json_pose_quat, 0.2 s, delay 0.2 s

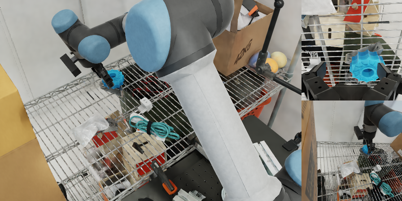R 716 45 113, -5 -34 -94, 100 -10 -1, 85. Camera -61 483 897, 53 -45 -72, -65 -76 0
{"arm": {"position": [0.716, 0.045, 0.113], "rotation": [0.113, 0.728, 0.662, -0.135], "gripper": 0.085}}

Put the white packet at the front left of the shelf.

{"arm": {"position": [0.631, 0.174, 0.079], "rotation": [0.001, 0.673, 0.740, -0.003]}}
